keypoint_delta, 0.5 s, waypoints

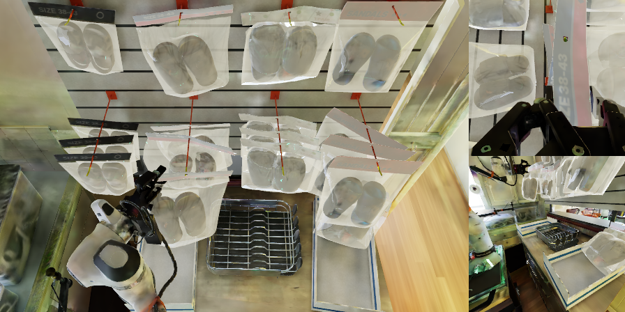R -203 844 556, 50 2 87, -1 100 -2, 41. Camera 1504, 0 80 59, 100 0 0

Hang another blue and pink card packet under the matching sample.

R503501529492535503492455505
